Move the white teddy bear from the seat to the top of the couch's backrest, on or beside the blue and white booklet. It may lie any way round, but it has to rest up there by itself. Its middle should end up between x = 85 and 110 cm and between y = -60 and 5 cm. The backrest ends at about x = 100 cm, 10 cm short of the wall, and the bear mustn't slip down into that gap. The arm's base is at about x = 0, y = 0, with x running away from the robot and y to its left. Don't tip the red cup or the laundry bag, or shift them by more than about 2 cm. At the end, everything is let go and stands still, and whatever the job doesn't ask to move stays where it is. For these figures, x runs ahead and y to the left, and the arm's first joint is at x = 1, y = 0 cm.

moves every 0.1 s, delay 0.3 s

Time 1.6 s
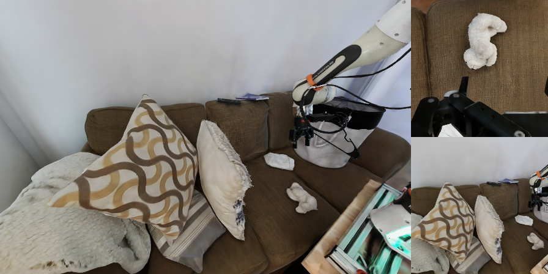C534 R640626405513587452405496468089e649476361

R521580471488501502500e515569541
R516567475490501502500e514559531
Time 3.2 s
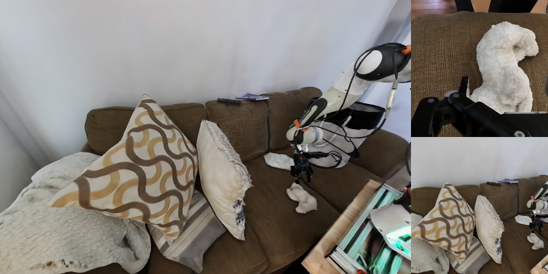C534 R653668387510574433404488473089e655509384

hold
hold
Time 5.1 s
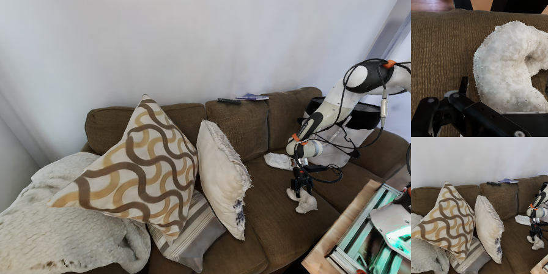C534 R653683375511572432405486471089e654521387

R504505498503499499460
R504504499503499499460
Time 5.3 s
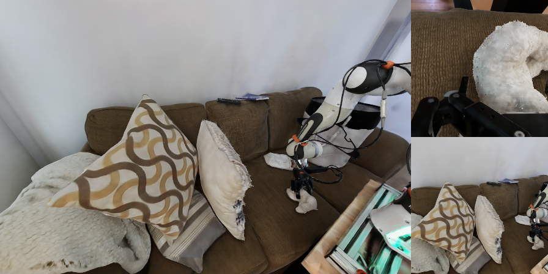C534 R653684374511572431405486471089e654522387

R504504499503499499460
R504504499503499499460
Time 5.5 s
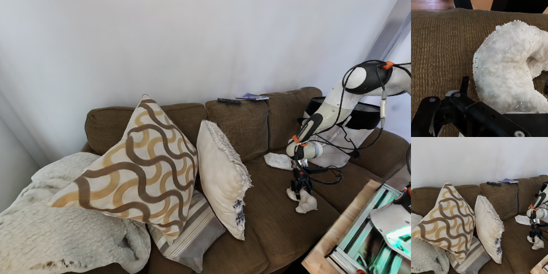C534 R653684374511572432405486471078e654522387

R503504498503499499460
R503504498502499499460
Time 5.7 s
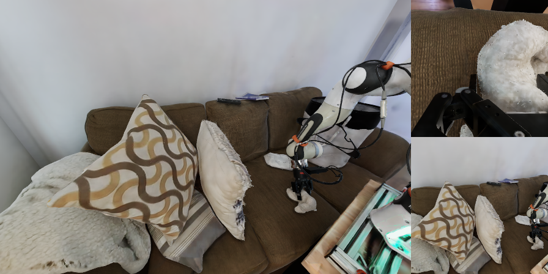C534 R653684374511572432405486470070e654522387

R503503498502499499460
R503503499
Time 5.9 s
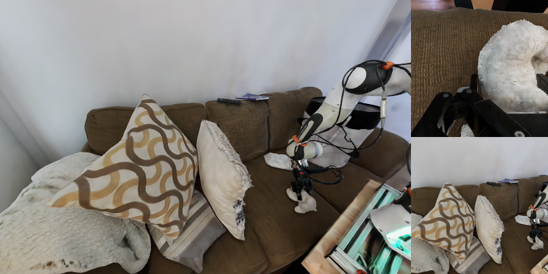C534 R654684374511573432406486470069e654522387

R503503499
R503502499
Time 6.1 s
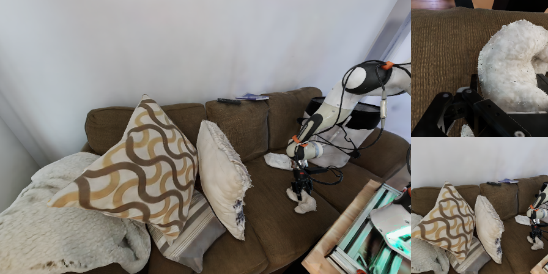C534 R654684374511573432406487470069e654522387

R503502499
R503502499
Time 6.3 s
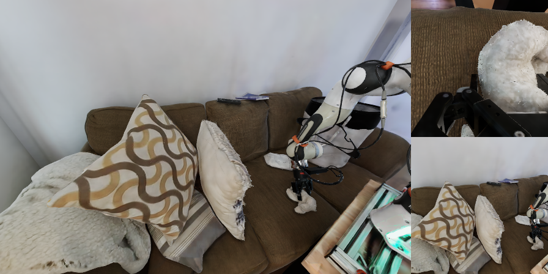C534 R654684374512573432406487470069e654522387

R503502499
R503502499
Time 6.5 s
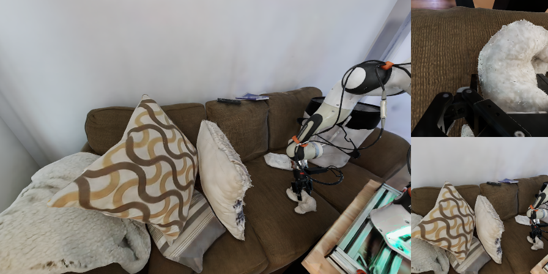C534 R654684374512573433406487469069e654521387

R503502499
R503502499
R502486500
R502469501501501499490
R500446505501506499490
R498426509501511499490
R494413513500520499490
R494427508499518500490
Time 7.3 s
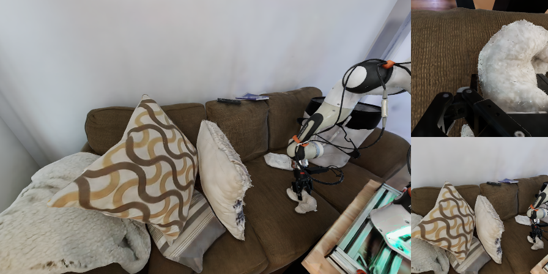C534 R654682375512573433406487469069e654518386

R492426507498522501490
R488428508498526501490
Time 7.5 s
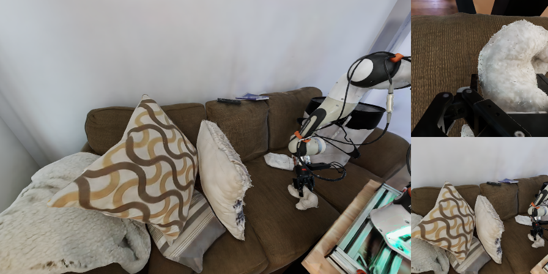C534 R654673378509574434404489474069e655511384

R483424512497530501490
R481420519498532501490
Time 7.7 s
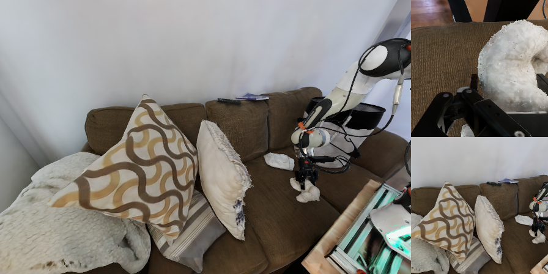C534 R654664381504575434402489481069e657503381

R480417523498532501490
R479418527498532502490
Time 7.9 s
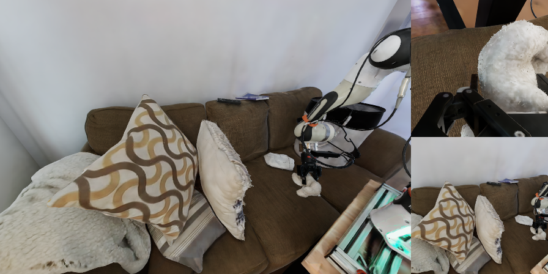C534 R653656383496575433401489494069e660496379

R478420529498532502490
R478423531498532502490
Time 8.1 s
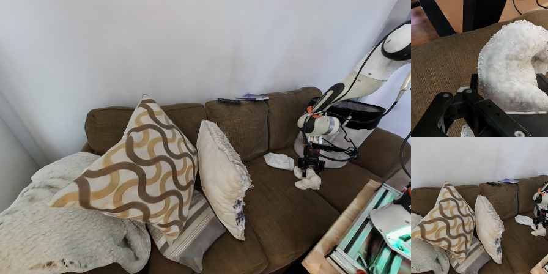C534 R651646387486575435401489508069e663490375

R477426533498532502490
R476428537497532502490
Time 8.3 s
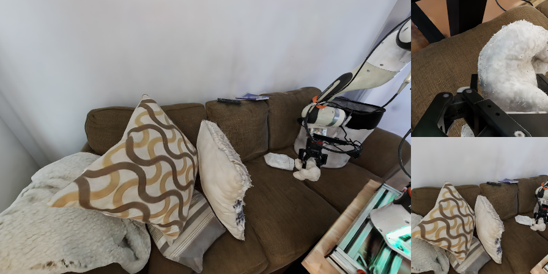C534 R649636392477575438403488522069e665484370

R475430540497532503490
R475432545497532503490
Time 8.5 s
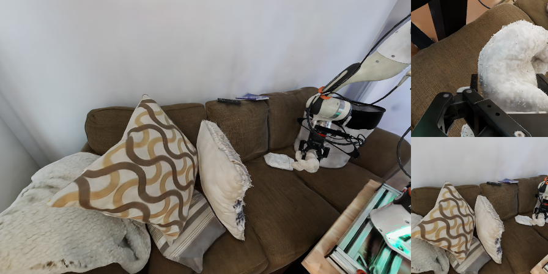C534 R647627398468575442408488536069e666479366

R475433548498532503490
R475435551498531503490
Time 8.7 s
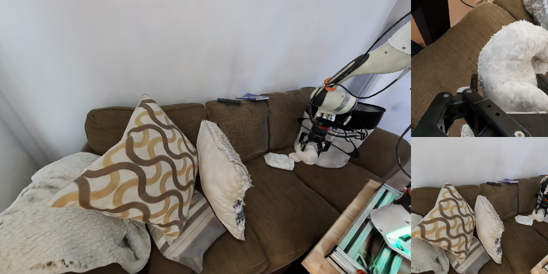C534 R645618403460575448414488550069e667475362

R475436552497531504490
R474438554497531504490
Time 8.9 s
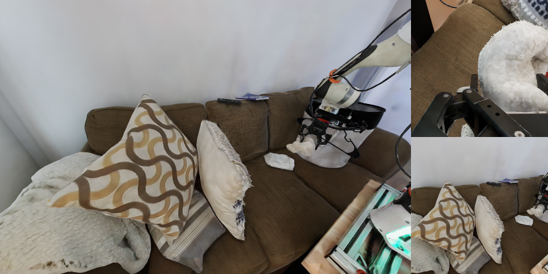C534 R642611411452575455422488562069e668472359

R475440555497531505490
R475442557498530505490
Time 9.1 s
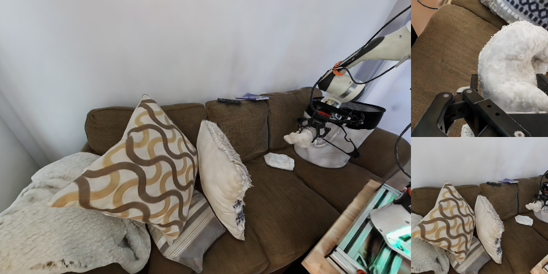C534 R639603418446576463432488573069e667470356

R475444559498530505490
R477451556498528504490
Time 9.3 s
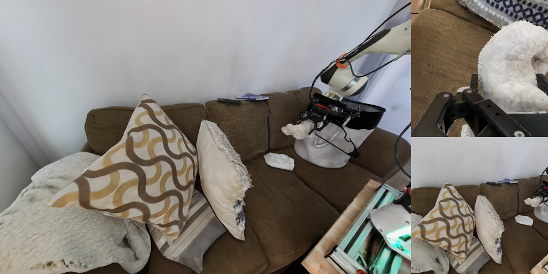C534 R636596427441575471444488582069e667469354

R478457552499525503490
R480462547499523503490
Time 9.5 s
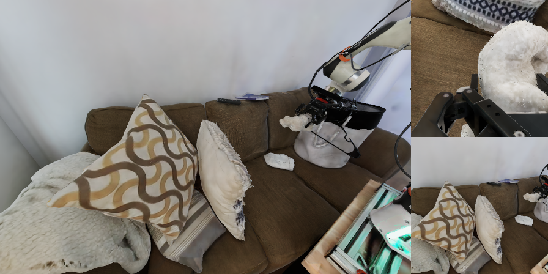C534 R634589435437574479456487589069e667468353

R479465546499522503490
R479466547499522504490
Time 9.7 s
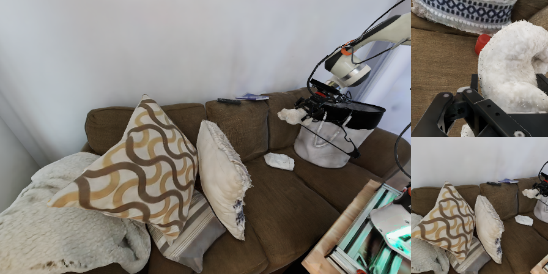C534 R632584442434574488468487594069e667467352

R479466547499521504490
R479467548499521504490
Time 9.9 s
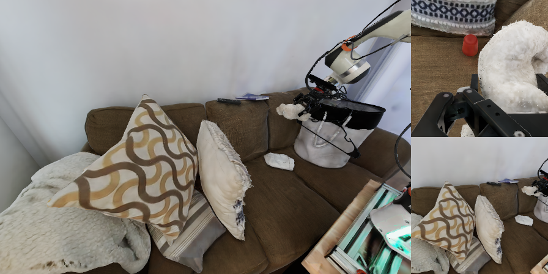C534 R630581449434574494477487597069e666467352

R479468549499521504490
R479470549499521504490
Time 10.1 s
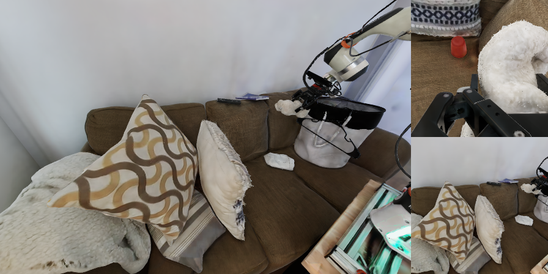C534 R628578455433574501487487598069e665467352

R479473551499521504490
R479475552500521505490
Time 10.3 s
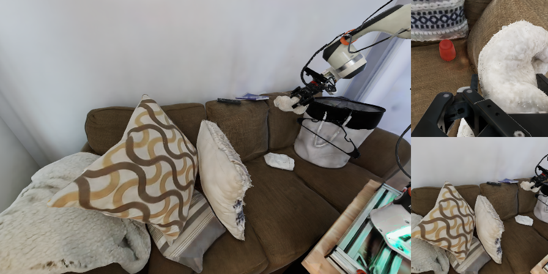C534 R626574461434575508497487599069e664467352

R480477553500521505490
R480479554499521505490
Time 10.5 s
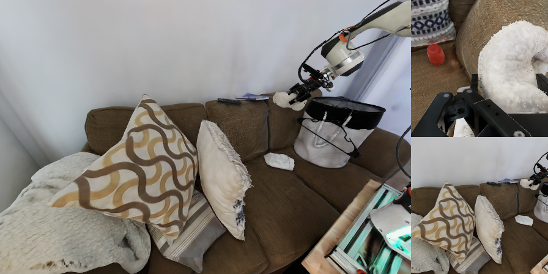C534 R625571468435575515506486599069e663467352

R480480555499521505490
R479481556499520505490
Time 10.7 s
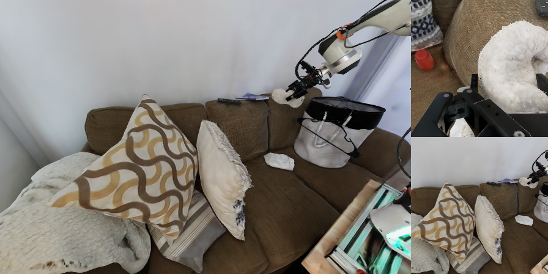C534 R623568474437575521516485598069e662468353

R479483557500521505490
R480484558500521505490
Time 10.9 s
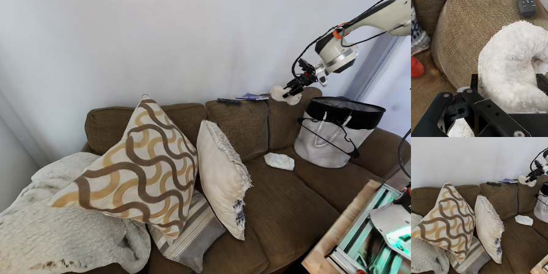C534 R621567481439575528526485596069e661469355

R482486557500520505490
R483488557500520505490
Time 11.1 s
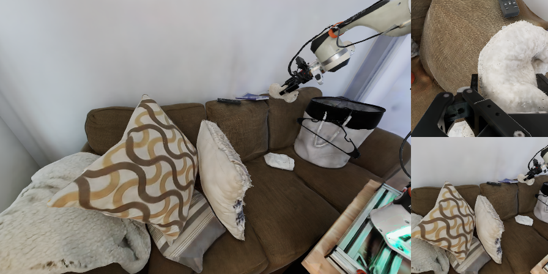C534 R619565488442574534535485593069e659471357

R484491558500520504490
R485492558499520503490
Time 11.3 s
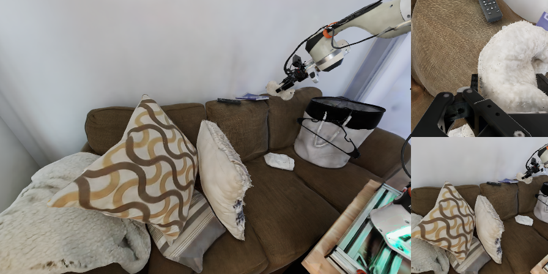C534 R617563495445573540544485589069e657473360

R485496559499520503490
R485498560500520503490
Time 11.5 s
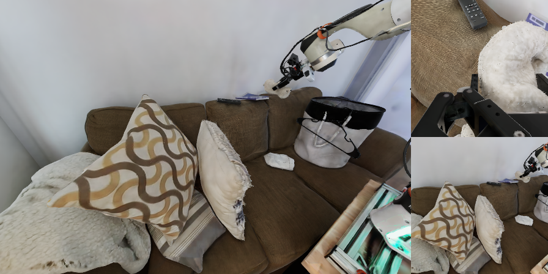C534 R615563502448573545553485584069e655476363

R485500560501520503490
R485505560501520503490
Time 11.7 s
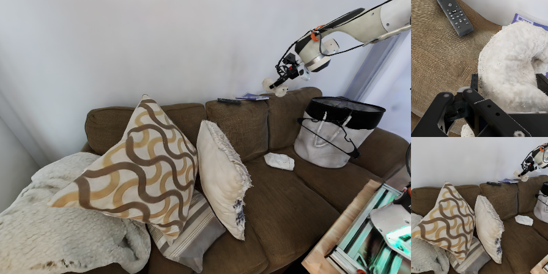C534 R613563508453573549560486579069e652480366

R485509560501520503490
R486511560501520502490
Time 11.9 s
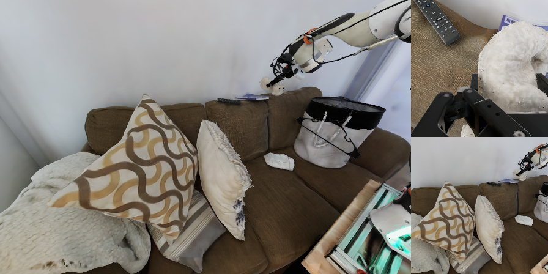C534 R612563515458573554568486572069e649484369

R488507547501514502490
R489512542502511502490
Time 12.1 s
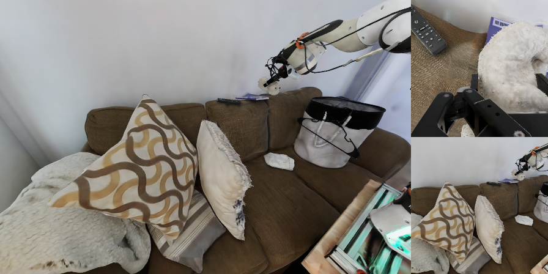C534 R610565522463573557574486566068e645491373

R490515536502508503490
R493517534501507503490
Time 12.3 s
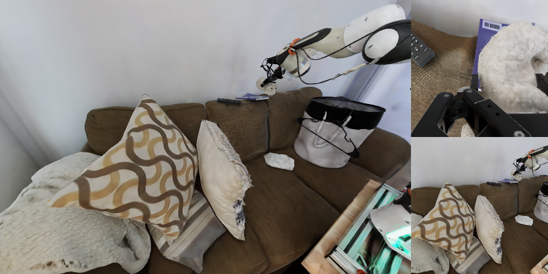C534 R609568528468573560579486559068e642497376

R494516530501506503490
R494510524501505503490
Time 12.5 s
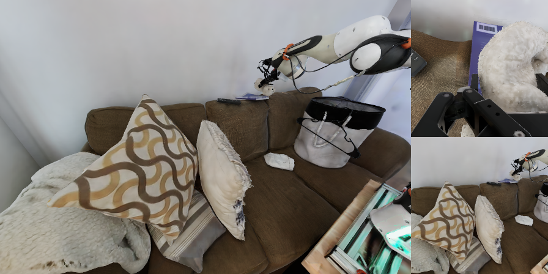C534 R608571532470573562581485556068e640504379

R494508517500503503490
R494506512500502503490
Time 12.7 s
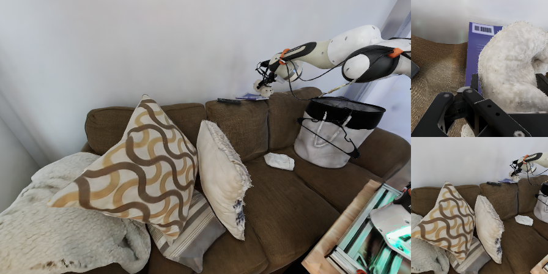C534 R608575536472572563583485554068e639510381

R495504509
R497504507
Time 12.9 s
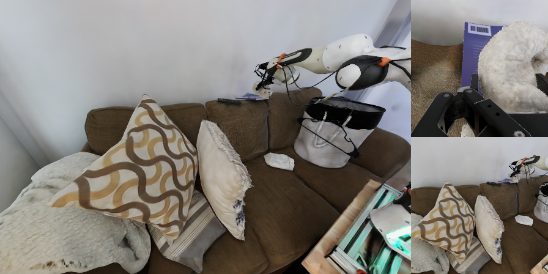C534 R607577538473572564584485552068e639515382

R498503506499502502490
R500503506499502503490
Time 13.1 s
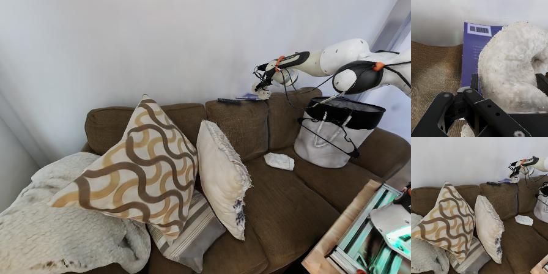C534 R606579538473572564584485552068e639518383

R500503506499502503490
R500503505499501503490
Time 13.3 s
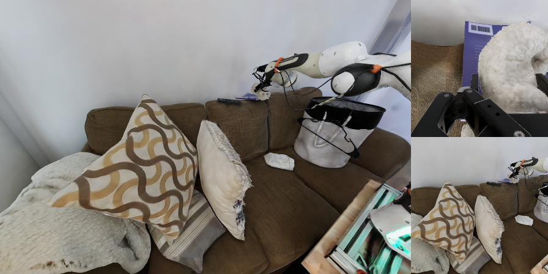C534 R606581539473572564584485553068e639519383

R500502505499501503490
R501501504499502503490
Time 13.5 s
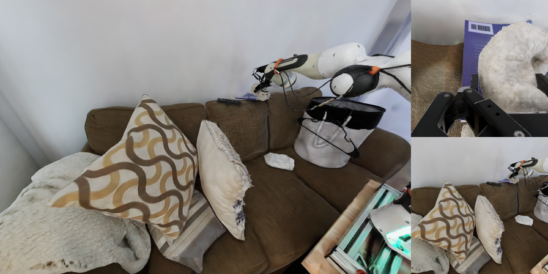C534 R606581539473572564584485552068e639520383

R501501504499502503490
R501501504499502503490
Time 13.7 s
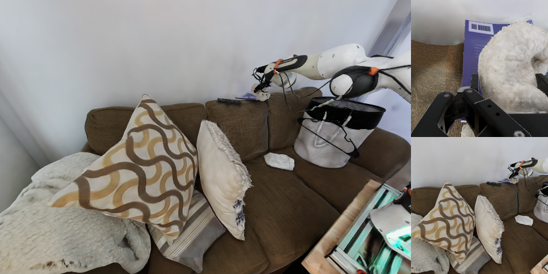C534 R606582539473572564584484552068e639521384

R501501504499502503490
R501501503
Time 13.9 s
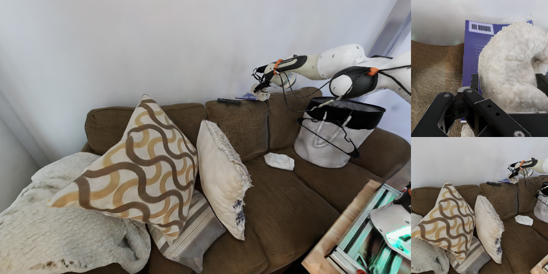C534 R606582539473571564584484552068e639521384

R501501502
hold
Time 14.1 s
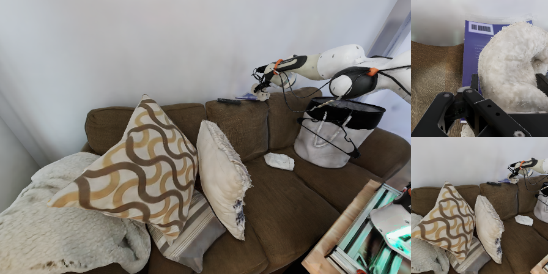C534 R606582540473571565584485552068e639522384

hold
hold
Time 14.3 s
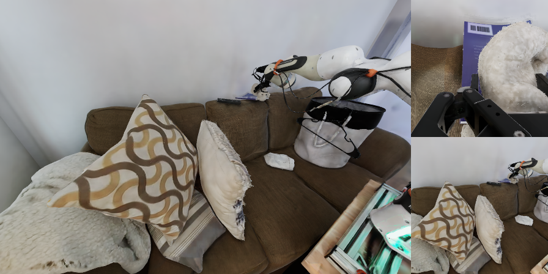C534 R606582540473571565585486551068e639522384

hold
hold
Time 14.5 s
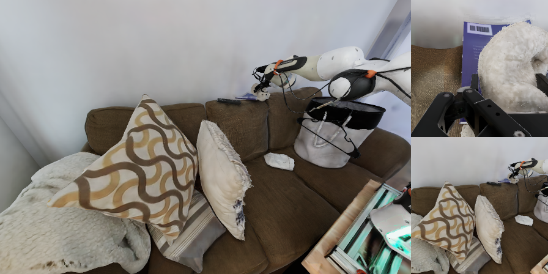C534 R606582540473571565585487551068e639523384

hold
R500500499499499500521
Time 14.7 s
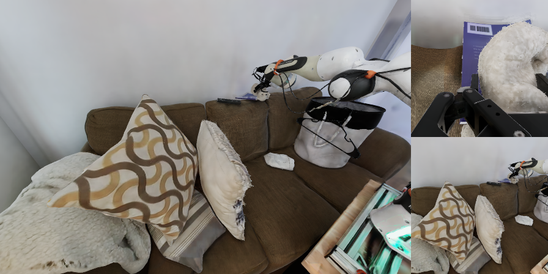C534 R606582540472571565585487551068e640523384

R500499499499499500521
R500499499500499500521
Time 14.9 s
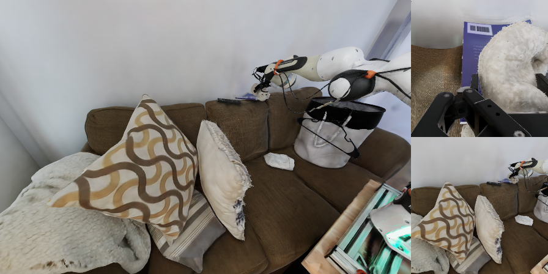C534 R606582540472571565585487551068e640523384

R499497500500500500514
R499492498501500500506
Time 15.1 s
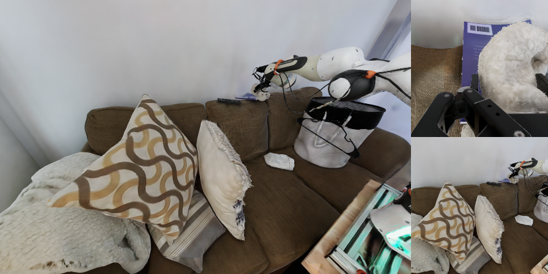C534 R606582540472572564585487551075e640523384

R499489497
R503472488
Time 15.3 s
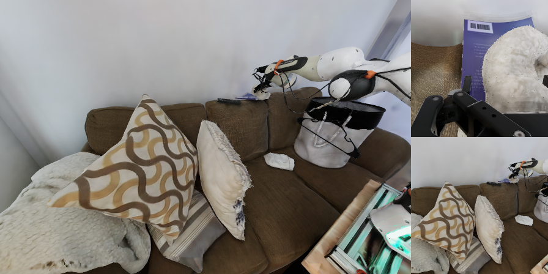C534 R607583540472572564585488551089e640523384

R507455480
R508435474
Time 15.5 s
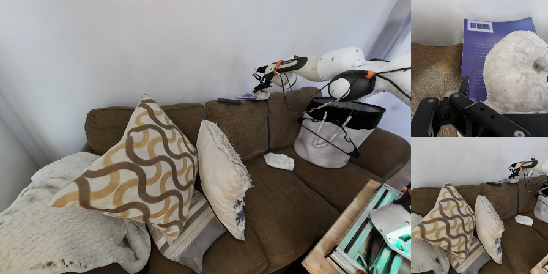C534 R607583540472572564585488551089e640523384

R507421469
R504439471
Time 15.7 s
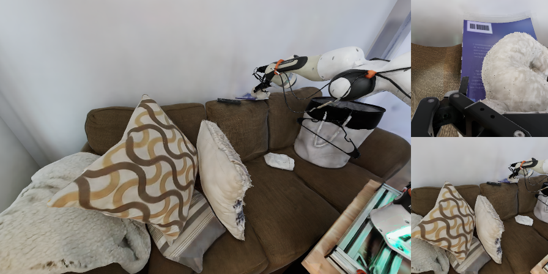C534 R607580540473571564585487551089e640520384

R503464473
R504488477497499498500
